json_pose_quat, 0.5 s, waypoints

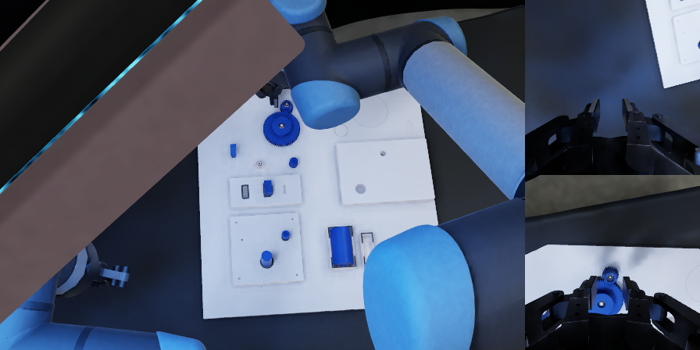R 637 -116 58, 0 0 -100, -22 -97 0, 30. L 407 226 198, 9 -4 -100, -46 -89 0, 27. Camera 186 61 1058, 31 -9 -94, -29 -96 0
{"right": {"position": [0.637, -0.116, 0.058], "rotation": [0.000, -0.994, 0.112, 0.002], "gripper": 0.030}, "left": {"position": [0.407, 0.226, 0.198], "rotation": [0.011, 0.970, -0.236, 0.049], "gripper": 0.027}}

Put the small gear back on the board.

{"right": {"position": [0.639, -0.116, 0.039], "rotation": [0.000, -0.994, 0.113, 0.000]}, "left": {"rotation": [0.010, 0.970, -0.236, 0.048]}}
